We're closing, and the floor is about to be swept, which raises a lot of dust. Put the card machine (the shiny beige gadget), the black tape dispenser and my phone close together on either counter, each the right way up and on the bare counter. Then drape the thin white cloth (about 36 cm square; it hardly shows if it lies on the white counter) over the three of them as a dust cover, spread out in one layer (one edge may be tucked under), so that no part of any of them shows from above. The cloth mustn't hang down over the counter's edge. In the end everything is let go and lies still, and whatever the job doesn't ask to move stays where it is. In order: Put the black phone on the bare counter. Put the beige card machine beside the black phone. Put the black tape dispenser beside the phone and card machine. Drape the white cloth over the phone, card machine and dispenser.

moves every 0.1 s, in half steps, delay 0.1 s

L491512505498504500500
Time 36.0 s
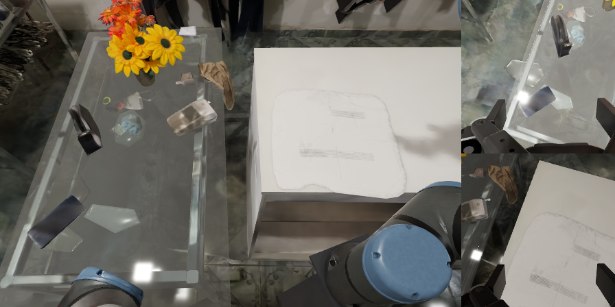C559 R556570365487589544595499530088 L382569304484588545594499535087

L468548515492512503500
L440602532483526504500
L423658544473542507500
L422706552467554506500
L438746550463562506500
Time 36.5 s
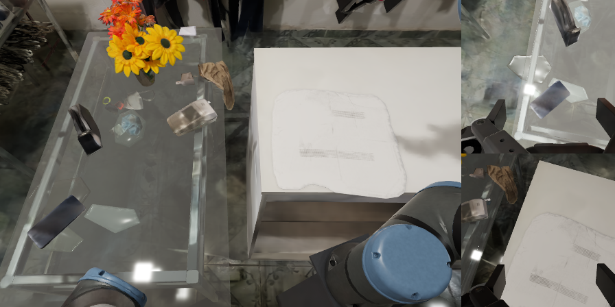C559 R556570365487589544595499530088 L371589310489592537599506516087

L466772538463568506500
L498778522463572504500
L524766503466572502500
L544738485468566500500
L553698472472558501500
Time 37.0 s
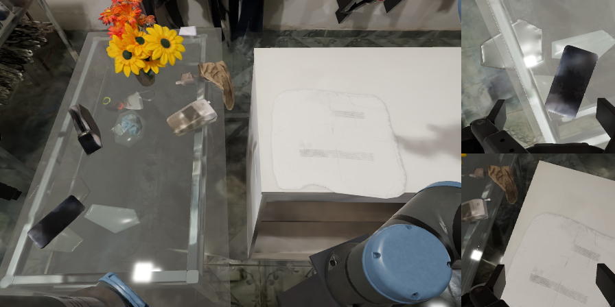C559 R556570365487589544595499530088 L368654315499599510589506456087

L550648469478544500500
L535592478486528498500
L517540488494512499500
L504512496
hold
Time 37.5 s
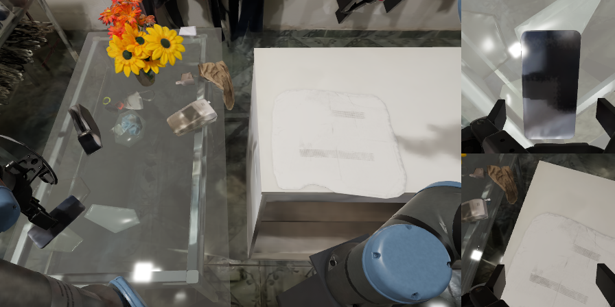C559 R556570365487589544595499530088 L376674311500600500578500437087

hold
hold
L502514500
L502524500
L504534498498502500500
L504534498
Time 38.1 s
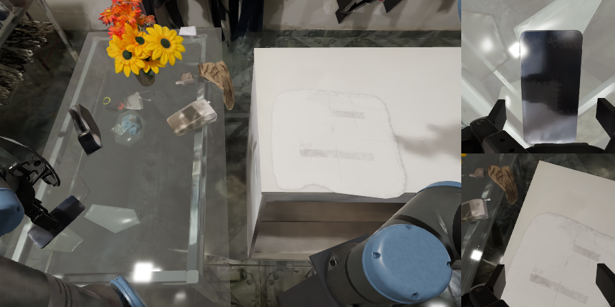C559 R556570365487589544595499530088 L376677311500600500578500437087

L506534499
L504532500
L502530500
L500528500
L502520498
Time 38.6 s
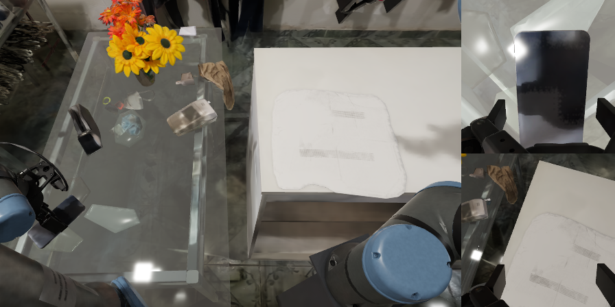C559 R556570365487589544595499530088 L376685311500600500577500437087

L502514498
L502506498500500498460
L500504498500500498460
L500502498500500498460
L500500500500500500460
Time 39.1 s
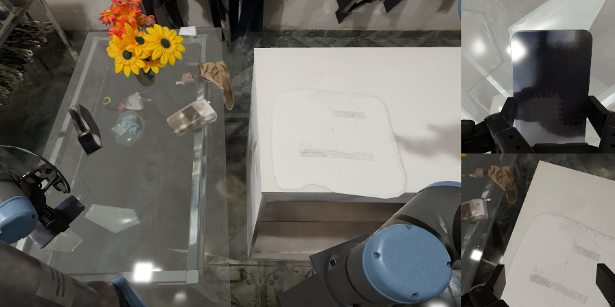C559 R556570365487589544595499530088 L376686311500600500577500437071

L500500500500500500460
L500500500500500500460
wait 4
L500494500
L500488500
L500474500
L498458502
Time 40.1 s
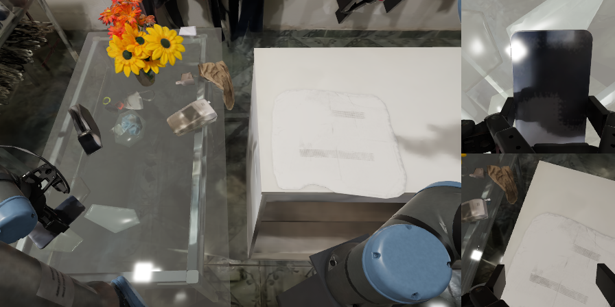C559 R556570365487589544595499530088 L377686311501600499577499437071

L498448504
L498446504
L496464504
L498482504
L498494502
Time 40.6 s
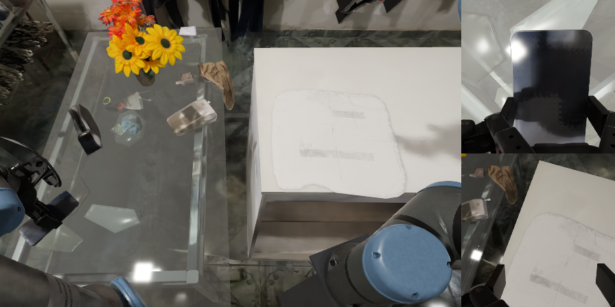C559 R556570365487589544595499530088 L377677311501600499577499437071

L498494502
L498494502
L498496502
L498496502
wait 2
L502500504
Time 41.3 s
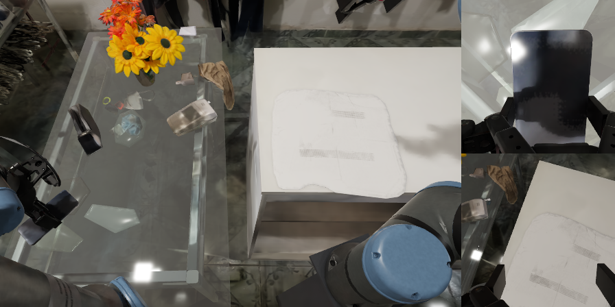C559 R556570365487589544595499530088 L376676311501600500577499437071

L506500515500494500490
L513500530500486500490
L523504545498478500490
L532508554498474500490
L541510565498468500490
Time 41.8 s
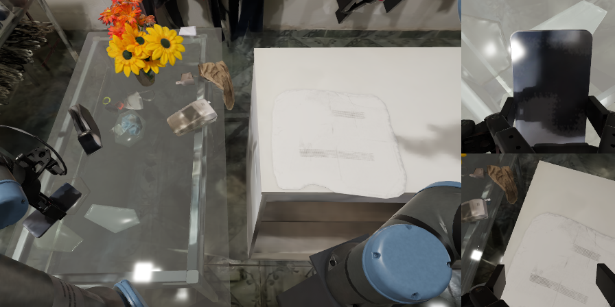C559 R556570365487589544595499530088 L379676319500600500584500446071

L549510570500466498490
L556512577498462498490
L562512577498462498490
L568512576498462500490
L569514570500464500490
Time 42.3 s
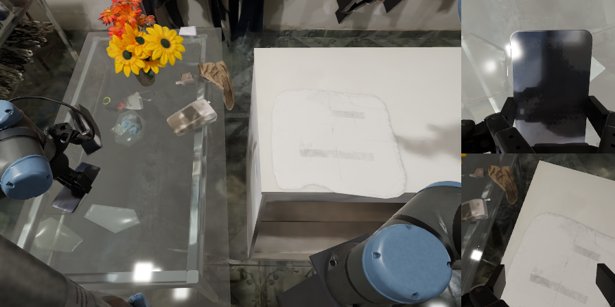C559 R556570365487589544595499530088 L392677336500600500596500473071

L570514562500466500490
L564514555498470500490
L557512545498474500490
L545514533498480500490
L528512517500488498490
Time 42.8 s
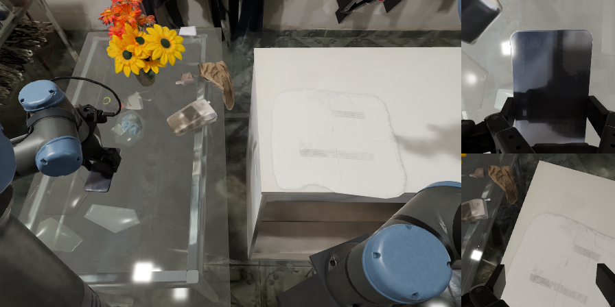C559 R556570365487589544595499530088 L405678348499600500600501496071

L513510507
L504506500
L502508496
L502508496
L502508496
L502506498
L502506498
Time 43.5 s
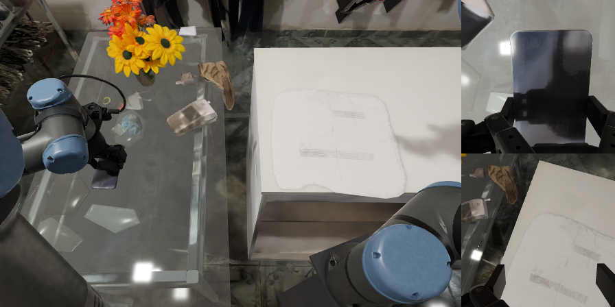C559 R556570365487589544595499530088 L407679350500600501600500498071

hold
hold
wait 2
L500512500
L500524500
L500532498
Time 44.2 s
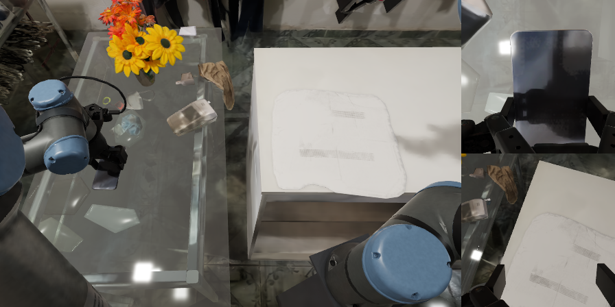C559 R556570365487589544595499530088 L407680350500600500600500498071

L500528498
L500520498
L500512500
L500506500498500500516
L500502500498500500516
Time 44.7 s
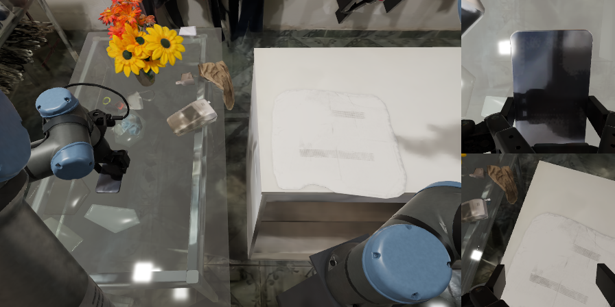C559 R556570365487589544595499530088 L407685349500600500600500498071

L500500500500500500516
L498500500500500500511
hold
hold
hold
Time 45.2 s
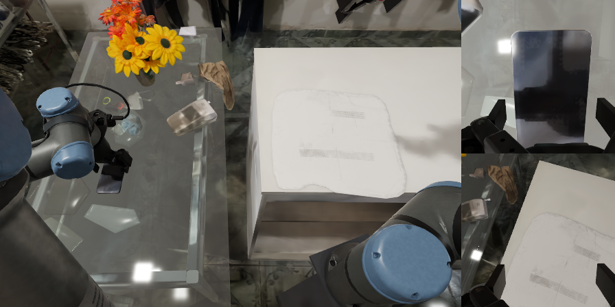C559 R556570365487589544595499530088 L407685349501600500600499498087

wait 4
L500490500
L500482500
L500458500
L500438504
L500428504
L500432504
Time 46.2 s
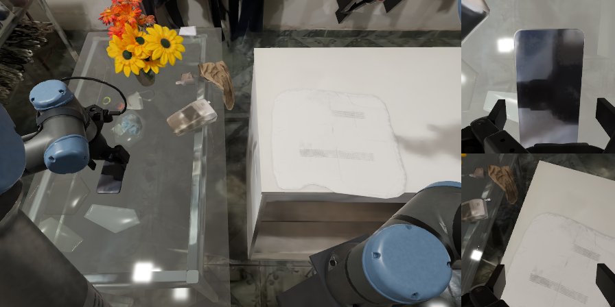C559 R556570365487589544595499530088 L407677349501600499600499498087

L500456502
L500478502
L500494502
L500494502
L500494502
L500496502
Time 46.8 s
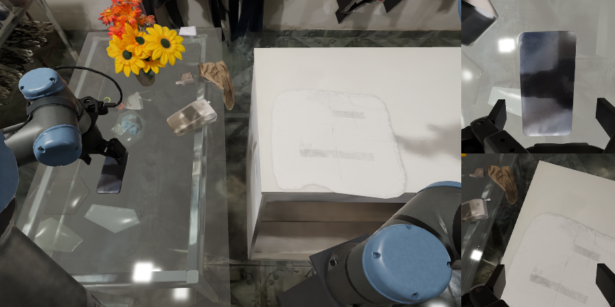C559 R556570365487589544595499530088 L407672349501600499600499498087

hold
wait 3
L502498504500496502500
L505498509500492502500
L509498513500486500500
L510500515500482498500
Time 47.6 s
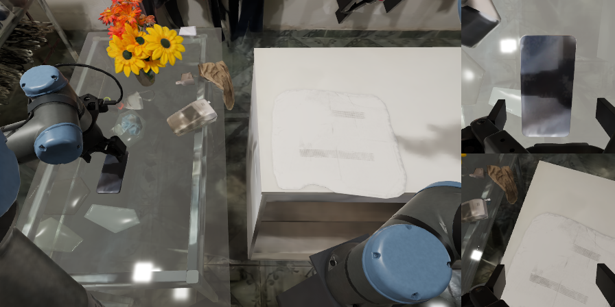C559 R556570365487589544595499530088 L407671351499600500600501502087

L514502520500476498500
L520506522498474500500
L523506527498470500500
L523504529498466500500
L525504531498462498500
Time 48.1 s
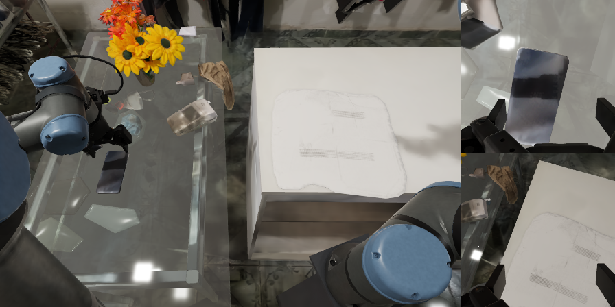C559 R556570365487589544595499530088 L411670356499600501598500521087

L529504533498460498500
L532504536498458498500
L536504538498456500500
L538504538498454498500
L540504541498452498500
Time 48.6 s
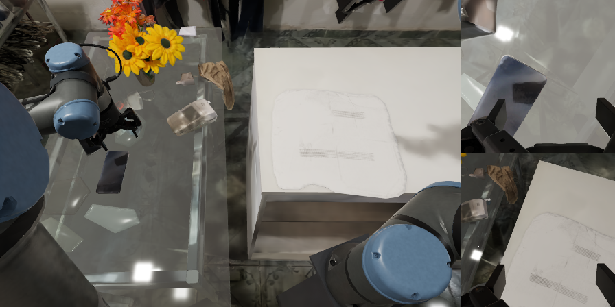C559 R556570365487589544595499530088 L418668366500600501583500555087

L542504541498450498500
L544504541496450500500
L546504539496448500500
L546504537498448500500
L548506537498448500500
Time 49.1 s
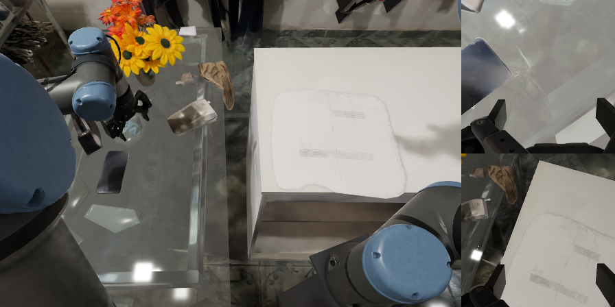C559 R556570365487589544595499530088 L428667376500600501554499584087

L550506536498450500500
L550506536498450500500
L551506534498450500500
L551506532498450498500
L551506530498452498500
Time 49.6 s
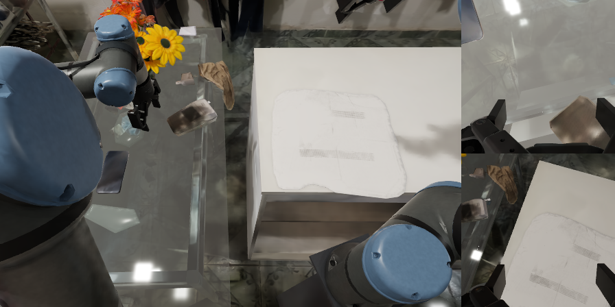C559 R556570365487589544595499530088 L439665384500600501520499598087

L551506526498454498500
L550508526496456500500
L546508521496458500500
L544508521498460500500
L540508517498464500500
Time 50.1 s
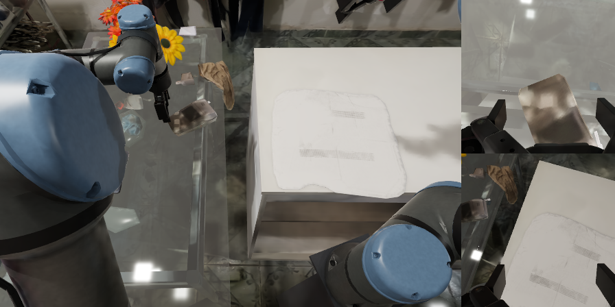C559 R556570365487589544595499530088 L451664391500600501481499598087

L538510516498468500500
L535510512498472500500
L531510509498474500500
L525510507498478500500
L519512506496482500500
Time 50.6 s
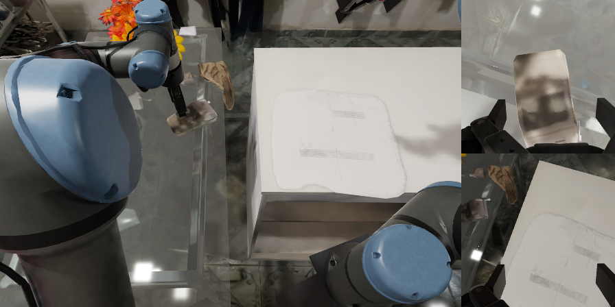C559 R556570365487589544595499530088 L458663395500600501459499591087

L514512504498488500500
L510512501498492500500
L504512498
L502512496
L500512496
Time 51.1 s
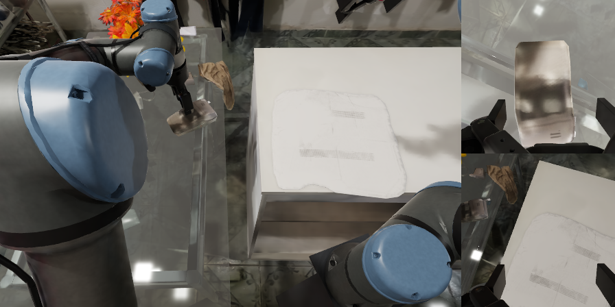C559 R556570365487589544595499530088 L460663396500600501454499589087

L500512496
L500510498
L500506498
hold
hold
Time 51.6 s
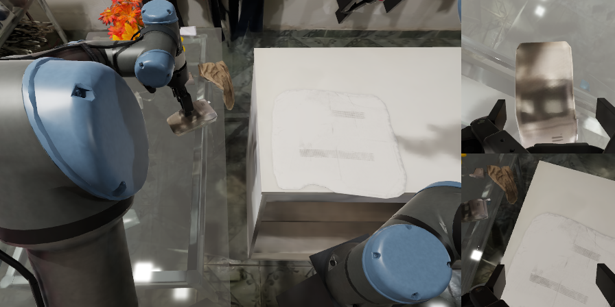C559 R556570365487589544595499530088 L460665396500600500454500589087

hold
L500512498
L500524496498498500500
L501534494498496500500
L501534494
L501532494500496500500
L501530494500496502500
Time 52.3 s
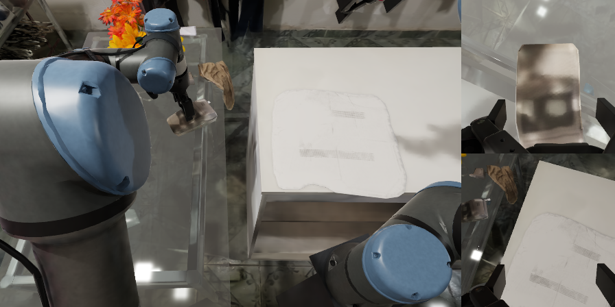C559 R556570365487589544595499530088 L460671395500600499452501588087

L500532496
L500534498
L498534500
L500532500
L500530500
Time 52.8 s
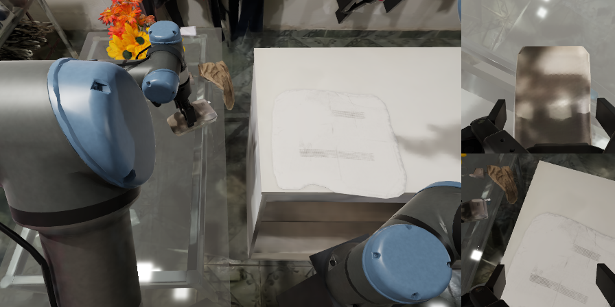C559 R556570365487589544595499530088 L461678394500600499451500587087

L500522500
L498514500
L498506500500500500460
L500504500500500500460
L500502500500500500460
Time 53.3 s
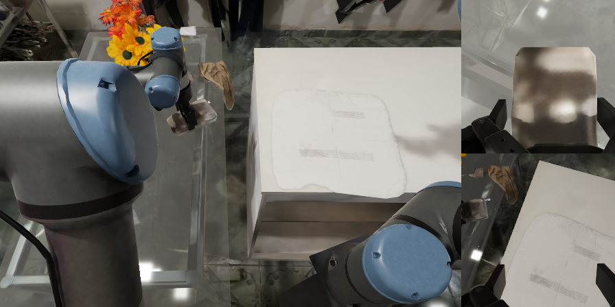C559 R556570365487589544595499530088 L461681394500600499451500587083

L498500500500500500460
L498500502500500500460
L498500502500500500460
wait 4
L500494500
L500488500
L498472500
L498456502
